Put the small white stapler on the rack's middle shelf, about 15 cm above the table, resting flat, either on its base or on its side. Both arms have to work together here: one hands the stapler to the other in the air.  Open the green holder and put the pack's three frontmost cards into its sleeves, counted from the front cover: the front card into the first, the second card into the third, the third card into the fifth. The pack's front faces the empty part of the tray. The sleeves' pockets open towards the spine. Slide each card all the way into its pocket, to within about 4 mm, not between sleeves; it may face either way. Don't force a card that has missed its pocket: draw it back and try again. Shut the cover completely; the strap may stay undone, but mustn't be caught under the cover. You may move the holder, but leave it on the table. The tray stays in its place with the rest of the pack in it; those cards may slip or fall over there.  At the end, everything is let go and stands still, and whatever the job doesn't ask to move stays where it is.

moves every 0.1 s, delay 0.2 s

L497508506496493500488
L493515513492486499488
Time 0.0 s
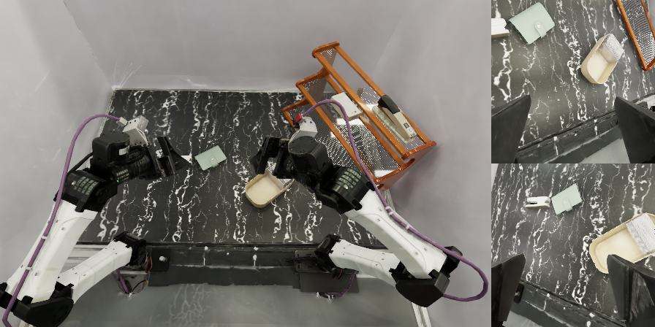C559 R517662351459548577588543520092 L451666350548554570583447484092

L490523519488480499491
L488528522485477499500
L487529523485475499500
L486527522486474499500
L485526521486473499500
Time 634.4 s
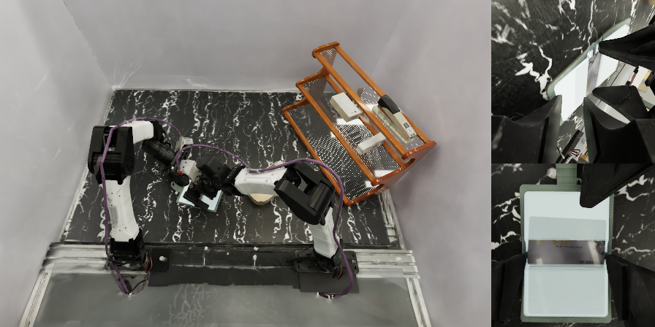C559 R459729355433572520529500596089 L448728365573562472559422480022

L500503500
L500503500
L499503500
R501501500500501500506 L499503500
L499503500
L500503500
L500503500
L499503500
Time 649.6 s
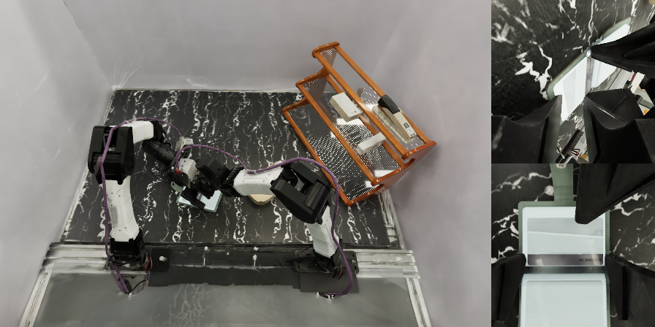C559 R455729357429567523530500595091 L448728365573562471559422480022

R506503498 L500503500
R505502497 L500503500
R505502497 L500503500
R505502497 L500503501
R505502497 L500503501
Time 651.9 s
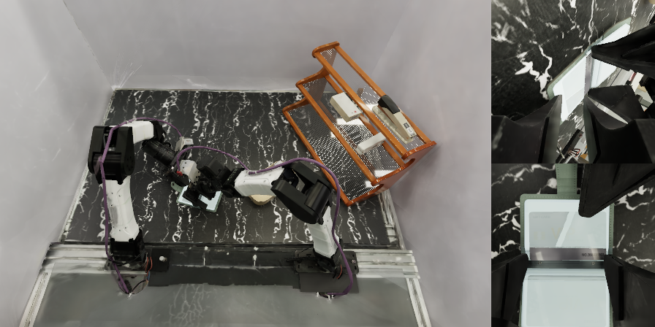C559 R457730356430568521529500596085 L448728365573562471559422480022

L500503501
L500503500
L500502501
L500503500
L500503500
R498500502 L500503501
R498499502 L500503501
R497499502 L500502501
R497499502 L500503501
R496499502 L500503501
R495499502 L500503501
R494499502 L500503501
R494499502 L500503500
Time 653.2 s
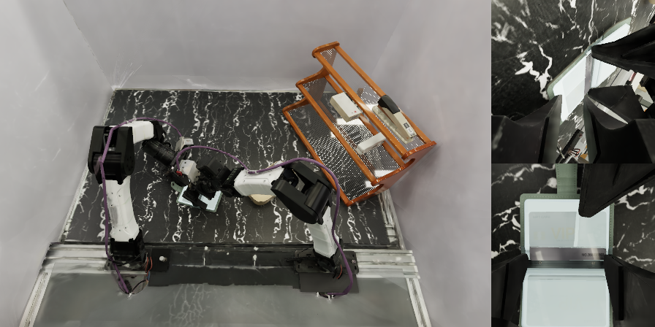C559 R457730356430569521529500596085 L448728365573562471559422480022

R493498503 L500503501
R492498503 L500503501
R491498503 L500503501
R491498503 L500503501
R491498503501500503500 L500503501
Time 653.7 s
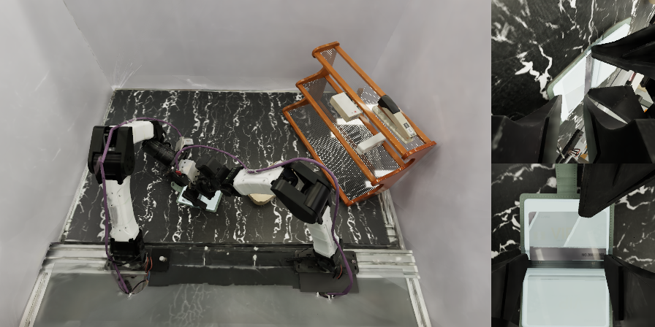C559 R457730356431570520529501596085 L448728365573562471559422480022

R491498503502500503500 L500502501
R491498503502500503500 L500502501
R491498503502500503500 L500503501
R491498503502501503500 L500503501
R492498503502501503500 L500503501
R492498504502501503500 L500503501
R492498504502501503500 L500503501
R492498504502501503500 L500503501
R492498504502501503500 L500503501
R492498504502501503500 L500503501
R492498504502501503500 L500503501
R492498503502500503500 L500503501
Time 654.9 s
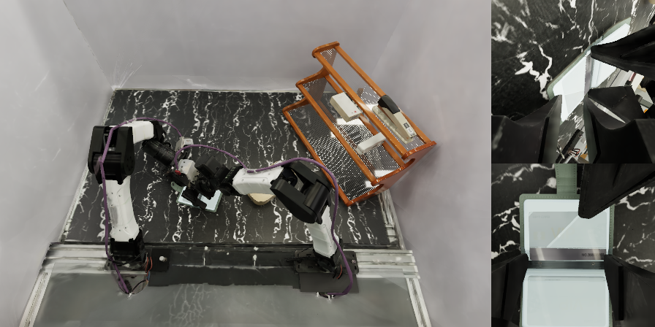C559 R456730356431570520529501596085 L448728365573562471559422480022

R494497503502500503500 L500503501
R495497503502501503500 L500503501
R496496502502501503500 L500503501
R497496501502500503500 L500503501
R498496501502500503500 L500503501
R499496501502500503500 L500503501
R499496500502500503500 L500503501
R499496500502500503500 L500503501
R498495500502500503500 L500503501
R497495501502500503500 L500503501
R496495501502500503500 L500503501
R495496501502500503500 L500503501
R495496501502500503500 L500503501
R494496501502500503500 L500502501
R493495502502500503500 L500503501
R492495502502501503500 L500503501
R493495503502501503500 L500503501
R493495503502501503500 L500503501
R493495504502501503500 L500503501
R493495503502501503500 L500502501
R493495504502501503500 L500503501
R493495503501500503500 L500503501
R493495503501500503500 L500503501
R493495503501500503500 L500502501
R493495503502500503500 L500503501
R494495503502500503500 L500503501
R494495503502500503500 L500503501
R494496503502500503500 L500503501
R494496504502500503500 L500503501
R495495503502500503500 L500503501
R497495503502500503500 L500503501
R498495502502500503500 L500503501
R500495501502500503500 L500503501
R501495501502500503500 L500503501
R502495501502499503500 L500503501
R502495501502499503500 L500503501
R501495500 L500503501
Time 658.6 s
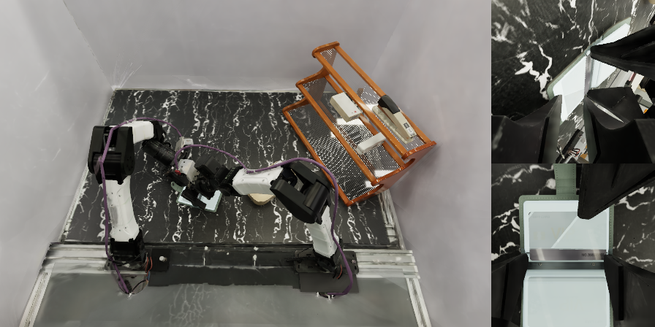C559 R456730356431570521530501595085 L448728365573562471559422480022

R501495499 L500503501
R501495499 L500503501
R501495499 L500503501
R501495499 L500503501
R501495499 L500503501
R501495499 L500503501
R501495499 L500503501
R501495499 L500503501
R501495500 L500503501
R501495500 L500503501
R501495499 L500503501
R501495499 L500503501
R501495499 L500503501
R500494500 L500503501
R499493500 L500503501
R499493500 L500503501
R498492500 L500503501
R497492501 L500503501
R496493501 L500503501
R495493502 L500503501
R495493502 L500503501
R495493503 L500502501
R495493503 L500503501
R495492503 L500503501
R495493503 L500503501
R495493503 L500503501
R495493503 L500503501
R495493503 L500503501
R495492503 L500503501
R495493503 L500503501
R495493503 L500503501
R495493503 L500503501
R495493503 L500503501
R495493503 L500503501
R494492504502499502500 L500503501
R493492504503499503500 L500503501
R492492505503500503500 L500503501
R491492505504500504500 L500503501
R490491505504500504500 L500503501
R489491505504499505500 L500503501
R489491505504499505500 L500503501
R489491505504499505500 L500502501
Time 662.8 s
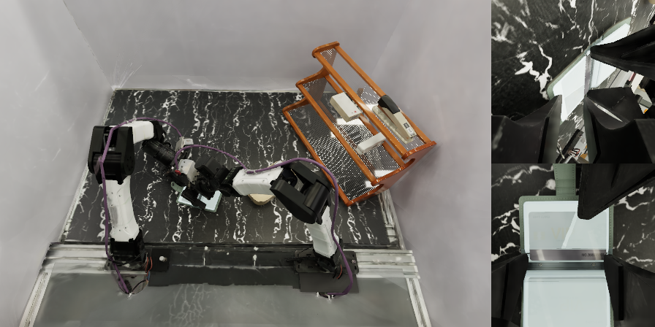C559 R456730356431569522531501595085 L448728365573562471559422480022

R489491505504499505500 L500502501
R489491505504499505500 L500503501
R489491505504499505500 L500503501
R489491505504499505500 L500503501
R490491505504499505500 L500503501
R491491505504499504500 L500503501
R492491505504498504500 L500503501
R492492504504498504500 L500503501
R493492504503498503500 L500503501
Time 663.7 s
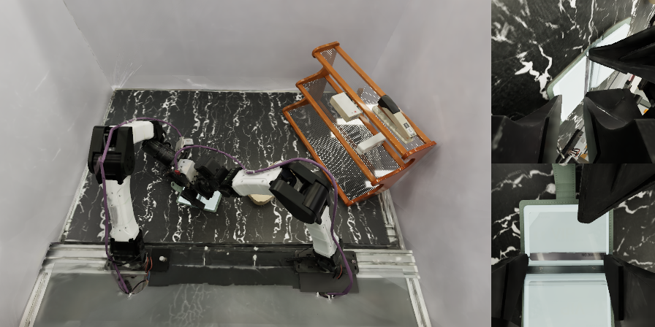C559 R455730357430568522531501595085 L448728365573562471559422480022

R494492504503499503500 L500503501
R495492504503499503500 L500502501
R496492504503499502500 L500503501
R496492503503499502500 L500502501
R496493503502499502500 L500503501
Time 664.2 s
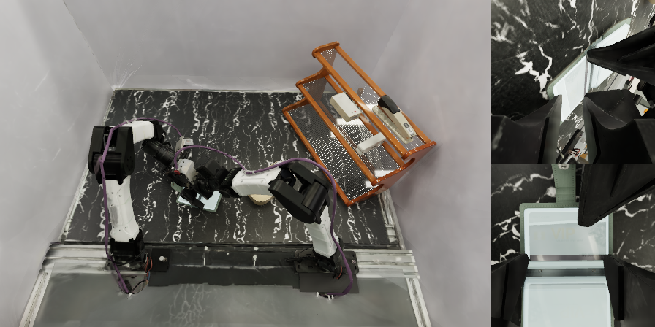C559 R454729357430567523531500595085 L448728365573562471559422480022

R496493503502499502500 L500503501
R496493503502499502500 L500502501
R496493502 L500503501
R497493503 L500503501
R497493503 L500503501
R497493503 L500502501
R497494502 L500502501
R497494502 L500503501
R497494502 L500503501
R497494501 L500503501
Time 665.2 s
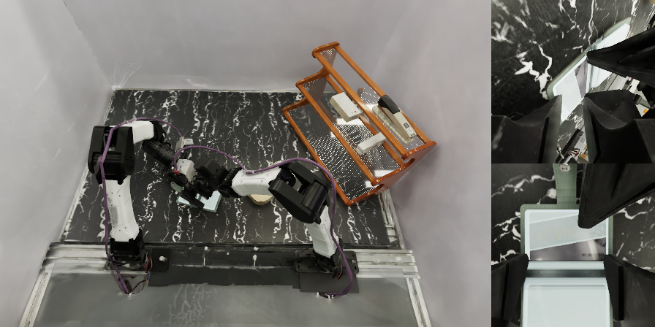C559 R454729357429567522530500595085 L448728365573562471559422480022

R497495501 L500503501
R498495501 L500503501
R498495502 L500503501
R498495501 L500503501
R498496501 L500503501
R498496501 L500503501
R498496501 L500503501
R498496501 L500503501
R498496501 L500503501
R498496501 L500503501
R498496501 L500503501
R498496501501500501514 L500503501
R499496501501500501507 L500503501
R500498500500501500506 L500503501
R517519491494502492500 L500502501
R530537483490502485500 L500502501
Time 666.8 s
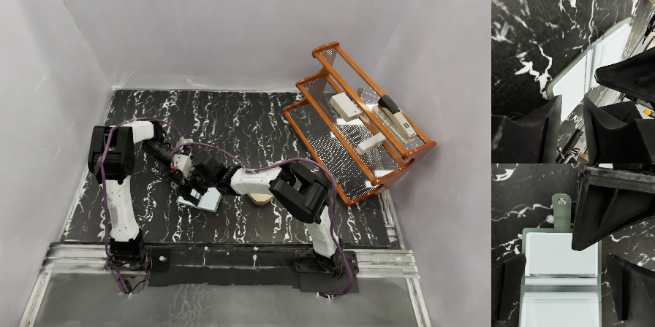C559 R446718362420554528529494595091 L448728365573562471559422480022

R533538482489501485500 L500502501
R534537481489501485500 L500502501
R535535480489501485500 L500502501
R532533480490501485500 L500503501
R531534481490501485500 L500502501
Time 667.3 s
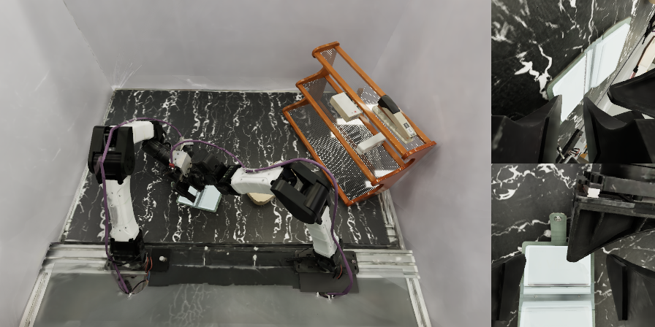C559 R447718362421554528529493595091 L448728365573562471559422480022

R530536481489501485500 L500503501
R531539482489501484500 L500503501
R531540481489501484500 L500502501
R530540481489501484500 L500502501
R529538482489501485500 L500502501
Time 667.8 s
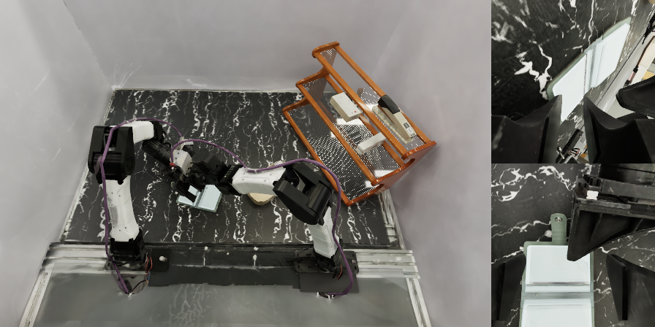C559 R447717361420553528529493595091 L448728365573562471559422480022

R524530486491501487500 L500503501
R518521489492501490500 L500502501
R513514492494501492500 L500503501
R509510494496500494500 L500502501
R506506496497500496500 L500502501
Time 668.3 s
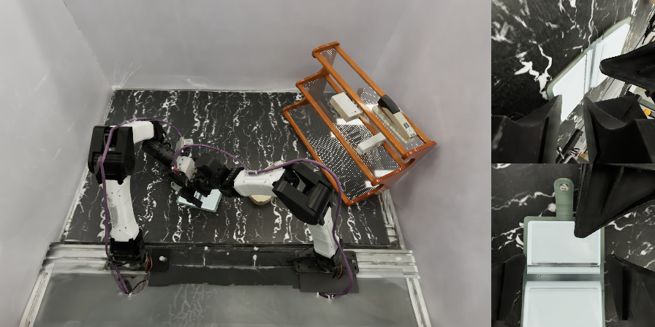C559 R454725357427564524529497596091 L448728365573562471559422480022

R503503498 L500503501
L500503501
R498498501 L500503501
R497497502 L500503501
R497497502 L500503501
